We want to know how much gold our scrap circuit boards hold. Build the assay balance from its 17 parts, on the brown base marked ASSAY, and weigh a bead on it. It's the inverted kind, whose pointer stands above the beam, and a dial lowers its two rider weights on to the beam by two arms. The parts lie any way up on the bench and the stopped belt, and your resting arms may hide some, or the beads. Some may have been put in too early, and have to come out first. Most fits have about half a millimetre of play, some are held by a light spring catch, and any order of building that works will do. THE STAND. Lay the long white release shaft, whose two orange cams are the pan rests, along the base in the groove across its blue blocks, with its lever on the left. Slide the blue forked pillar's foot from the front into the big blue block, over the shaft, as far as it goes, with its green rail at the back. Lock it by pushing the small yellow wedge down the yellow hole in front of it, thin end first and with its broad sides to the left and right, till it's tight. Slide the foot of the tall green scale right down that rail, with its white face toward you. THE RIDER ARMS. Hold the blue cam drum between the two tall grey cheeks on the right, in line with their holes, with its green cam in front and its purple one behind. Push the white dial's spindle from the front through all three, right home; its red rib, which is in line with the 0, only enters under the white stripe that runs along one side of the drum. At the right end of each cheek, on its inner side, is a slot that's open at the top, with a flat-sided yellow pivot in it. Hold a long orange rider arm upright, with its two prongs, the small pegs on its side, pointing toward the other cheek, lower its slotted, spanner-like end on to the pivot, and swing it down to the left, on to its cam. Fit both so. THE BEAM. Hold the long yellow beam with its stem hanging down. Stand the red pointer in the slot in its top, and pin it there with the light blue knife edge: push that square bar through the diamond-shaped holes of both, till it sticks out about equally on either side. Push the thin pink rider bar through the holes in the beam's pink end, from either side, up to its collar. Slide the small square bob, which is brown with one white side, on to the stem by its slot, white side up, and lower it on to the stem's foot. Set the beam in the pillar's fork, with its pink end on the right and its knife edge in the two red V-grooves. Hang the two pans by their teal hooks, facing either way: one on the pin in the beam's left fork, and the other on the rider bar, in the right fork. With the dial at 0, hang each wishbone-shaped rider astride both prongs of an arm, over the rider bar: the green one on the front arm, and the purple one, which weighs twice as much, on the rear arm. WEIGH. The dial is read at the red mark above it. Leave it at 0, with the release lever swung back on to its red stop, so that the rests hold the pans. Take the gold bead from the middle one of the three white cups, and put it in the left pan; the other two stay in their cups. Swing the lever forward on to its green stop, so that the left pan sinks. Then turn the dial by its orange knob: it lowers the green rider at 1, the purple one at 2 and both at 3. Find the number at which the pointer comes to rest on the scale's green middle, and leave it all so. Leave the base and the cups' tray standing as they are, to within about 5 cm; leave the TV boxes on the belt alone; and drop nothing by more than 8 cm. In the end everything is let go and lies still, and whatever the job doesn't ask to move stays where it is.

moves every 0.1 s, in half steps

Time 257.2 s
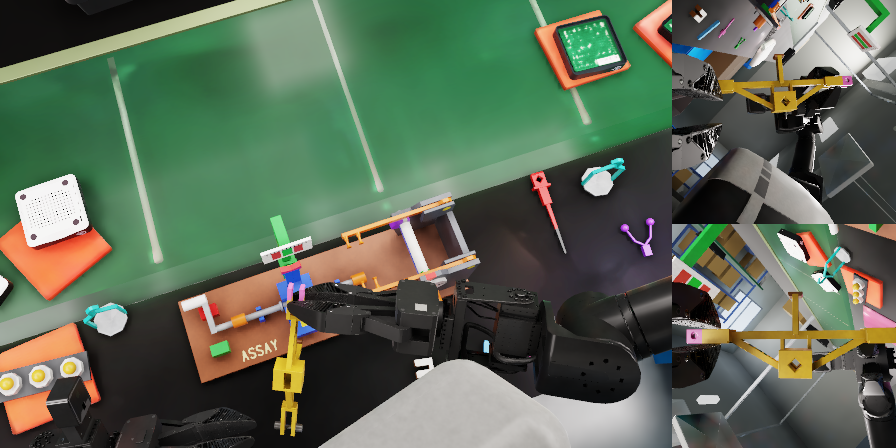C573 R489707292401503517487423438014e628665284 L475728252596480517499431427023e406683177

R605494606462552501490e577474421
R630502607459558498490e578460411
R646508595459560496490e571444407
R652512576464556493490e559434409
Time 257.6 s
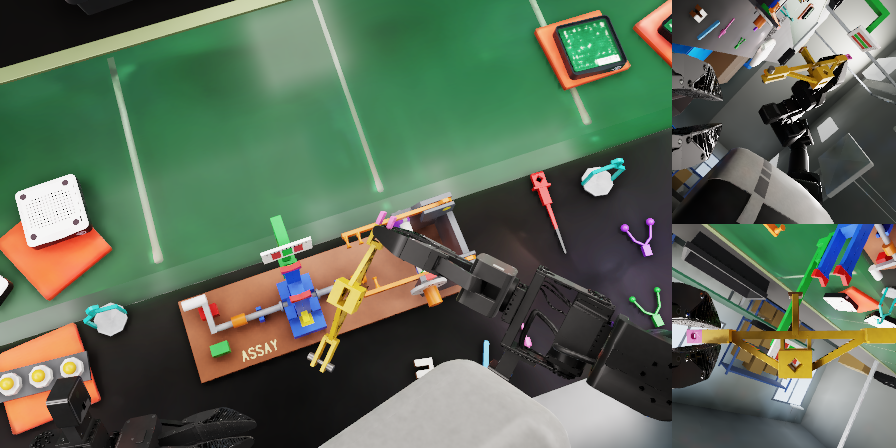C573 R517708314417515554466410473014e643657267 L475728252596480517499431427023e406683177

R646516556469548492490e545428416
R625514535475540492490e530430430
R597508519481532492490e518444449
R557504505487518494490e509464469
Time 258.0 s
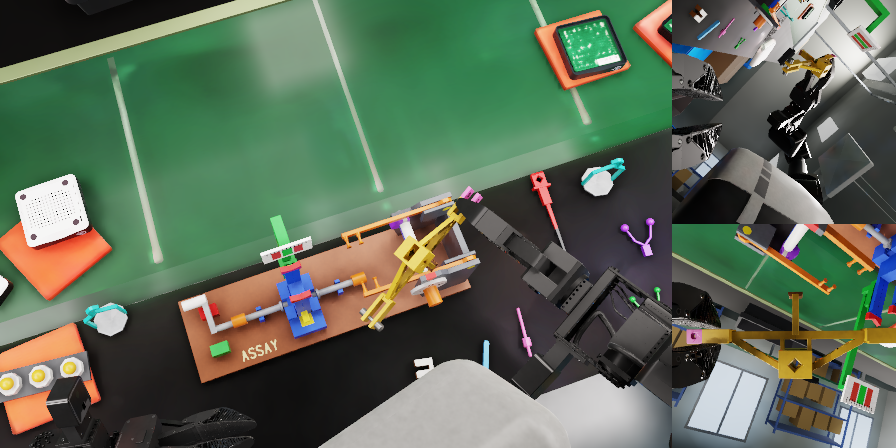C573 R541710321435529570457410498014e649645254 L475728252596480517499431427023e406683177

R521502500494506498490e504482487
R503500499
hold
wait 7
L506498508e502506501
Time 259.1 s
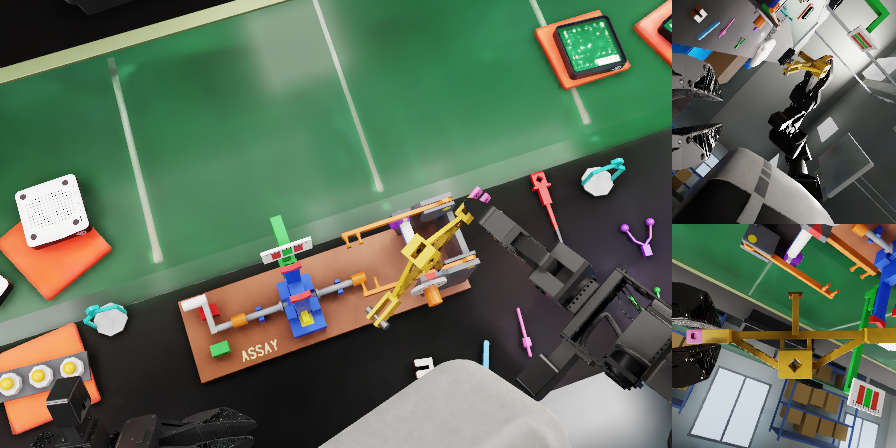C573 R543710321436530571457410500014e649643253 L475728252596480517499431427023e406683177

L525494527499498502500e507512504
L550484549500498506500e510522507
L568472563501498511500e515528513
L580464573504498516500e518534516
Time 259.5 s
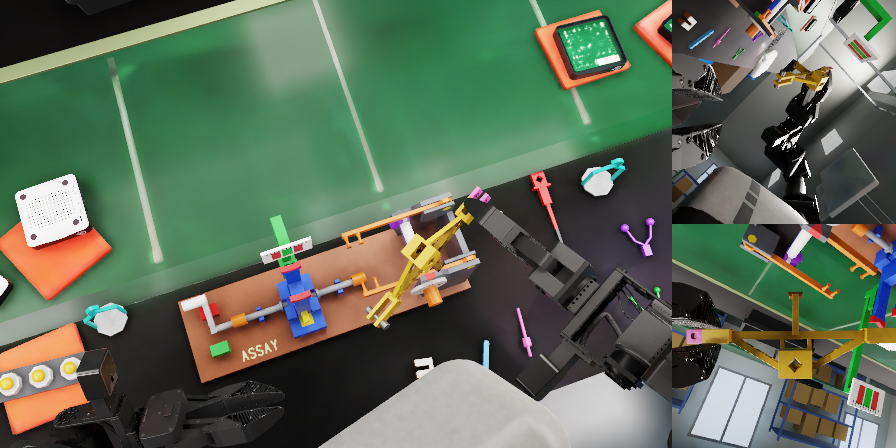C573 R543710321436530571457410500014e649643253 L486726263597488520505429429023e408687179

L584460572506498521500e523540522
L581456571509496526500e524540524
L570458564511494531500e525538527
L554460556515494532500e525536527
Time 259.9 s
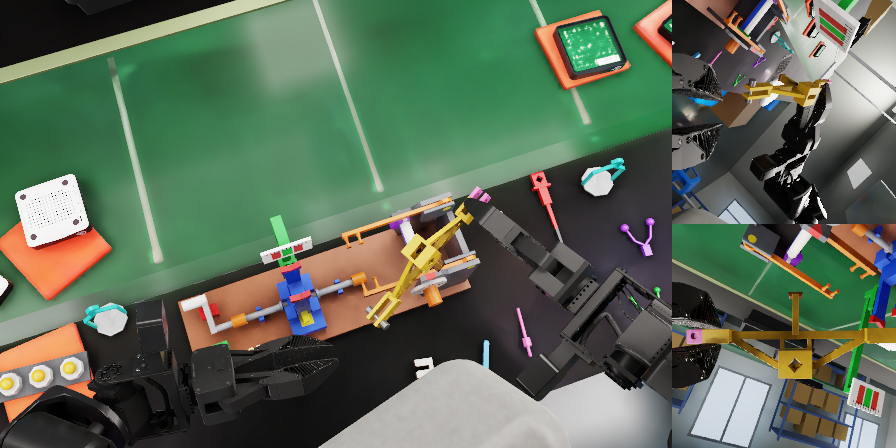C573 R543710321436530571457410500014e649643253 L500721275597505523521434428023e412694183

L537466549515492532500e523532526
L522472544516490530500e520526523
L511476533514492523500e517520518
L504484520509494513500e511512512
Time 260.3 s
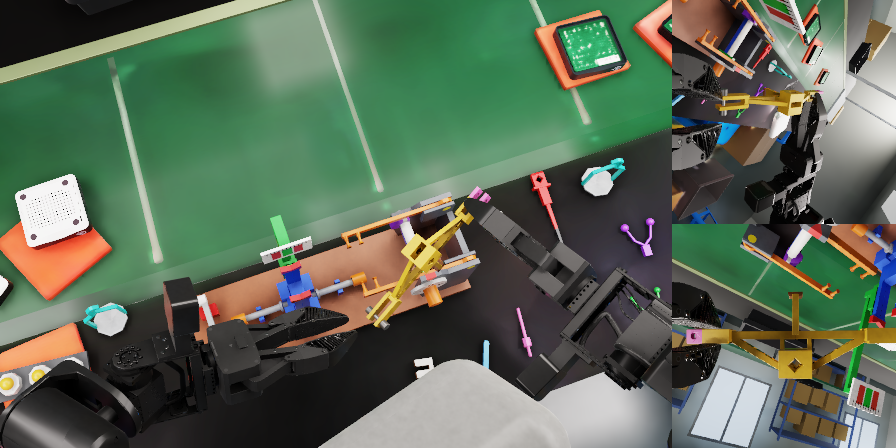C573 R543710321436530571457410500014e649643253 L506716284592525531539447425023e416700187

L501490511505498504500e505506506
L501496504
L501498504
L499498504
